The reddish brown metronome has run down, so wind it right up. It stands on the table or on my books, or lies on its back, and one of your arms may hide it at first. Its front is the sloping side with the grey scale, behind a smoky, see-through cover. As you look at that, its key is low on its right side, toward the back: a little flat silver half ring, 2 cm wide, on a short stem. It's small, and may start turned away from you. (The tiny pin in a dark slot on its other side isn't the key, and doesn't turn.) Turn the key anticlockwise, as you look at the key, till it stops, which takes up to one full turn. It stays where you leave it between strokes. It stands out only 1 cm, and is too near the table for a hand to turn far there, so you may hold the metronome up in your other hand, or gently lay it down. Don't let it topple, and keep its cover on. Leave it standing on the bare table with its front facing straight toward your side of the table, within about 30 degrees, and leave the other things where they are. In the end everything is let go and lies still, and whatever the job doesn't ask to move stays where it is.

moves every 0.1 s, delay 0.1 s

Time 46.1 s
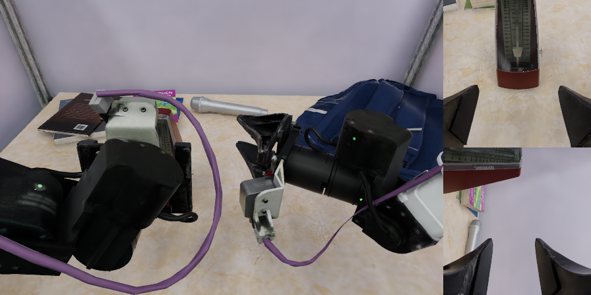C538 R503573346411501545499400501048 L472583337502526596600499498089

hold
hold
hold
hold
hold
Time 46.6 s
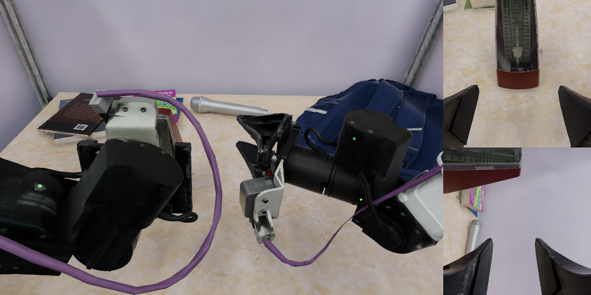C538 R503573346411501545499400501048 L472583337502526596600499498089

done
